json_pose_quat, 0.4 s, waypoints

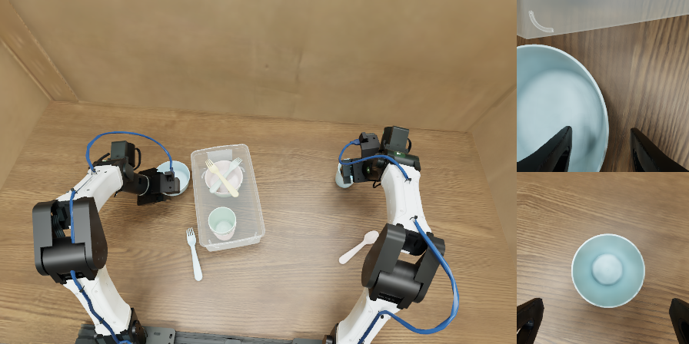R 488 -322 134, 44 10 -89, 22 -98 0, 92. L 407 250 48, 24 -42 -87, -97 -17 -19, 42. Camera 19 -40 924, 48 1 -88, 7 -100 2
{"right": {"position": [0.488, -0.322, 0.134], "rotation": [0.026, -0.967, -0.106, -0.231], "gripper": 0.092}, "left": {"position": [0.407, 0.250, 0.048], "rotation": [0.081, 0.727, -0.639, 0.238], "gripper": 0.042}}

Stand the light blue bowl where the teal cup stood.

{"right": {"rotation": [0.025, -0.967, -0.106, -0.232], "gripper": 0.093}, "left": {"position": [0.406, 0.239, 0.037], "rotation": [0.083, 0.729, -0.636, 0.239], "gripper": 0.037}}
